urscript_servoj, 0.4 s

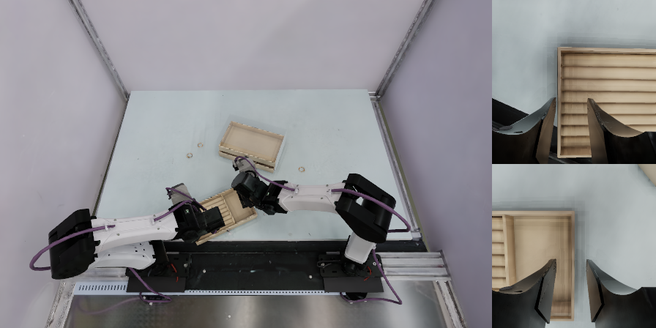R joints 62 99 55 -9 23 28, 231 21 49, 61 30 -73, 44 -90 0, 33. L joints -66 64 30 -55 -41 -93, 137 206 48, 61 26 -75, 44 -89 5, 34. Camera -181 14 952, 51 1 -86, 0 -100 -1
servoj([1.0800, 1.7223, 0.9628, -0.1642, 0.4044, 0.4949]) # right
rq_move(156) # right
servoj([-1.1477, 1.1255, 0.5255, -0.9593, -0.7151, -1.6267]) # left
rq_move(155) # left

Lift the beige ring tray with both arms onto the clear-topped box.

servoj([1.0840, 1.7522, 0.9346, -0.1234, 0.4151, 0.5129]) # right
rq_move(155) # right
servoj([-1.1513, 1.1341, 0.4924, -0.9551, -0.7258, -1.6454]) # left
